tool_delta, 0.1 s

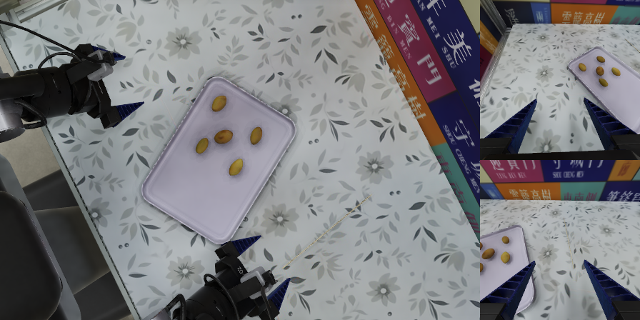R 69 1205 -136, 66 58 48, 57 3 -82, 98. L -207 1208 212, 72 64 26, 39 -7 -92, 98. Camera 1307, 1 100 5, 100 -1 0

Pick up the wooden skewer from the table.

R503503514501497498493 L521516522502491490494
